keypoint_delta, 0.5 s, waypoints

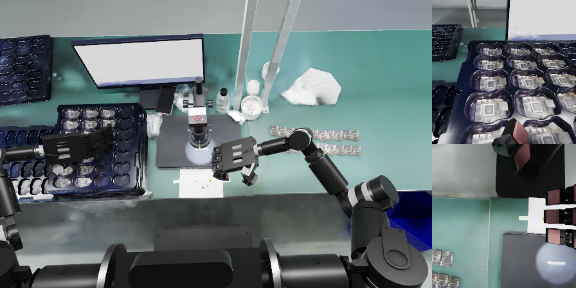R 106 1244 317, -27 54 -80, -47 65 60, 74, tips -31 89 163, -12 167 191, -17 191 168, -15 210 139. L -564 1273 451, 29 93 -22, -54 -3 -84, 117, tips -31 -92 164, 52 -216 210, 49 -244 186, 47 -261 153. Camera 1466, 1 94 34, 100 -1 0

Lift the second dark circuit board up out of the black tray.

R500500500500500500500500500t500500500i500500500m500500500r500500500 L502504501503499503498499496t500500500i500501499
